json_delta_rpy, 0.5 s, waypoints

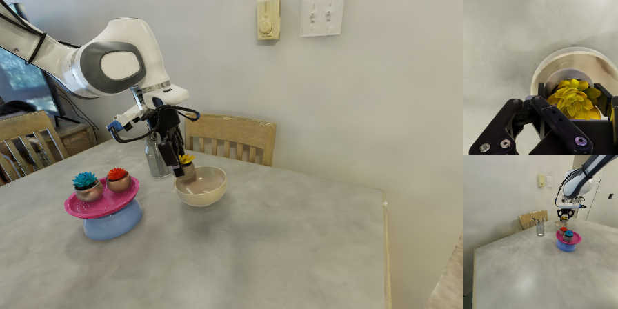R 675 -70 131, 6 -14 -99, 84 54 -2, 61. Camera 288 -466 428, 76 46 -45, 49 -87 -7

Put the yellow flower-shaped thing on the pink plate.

{"arm": {"position": {"x": -105.5, "y": 68.7, "z": 17.6}, "rotation": {"roll": 2.7, "pitch": 0.7, "yaw": -38.3}, "grip": 0.24}}
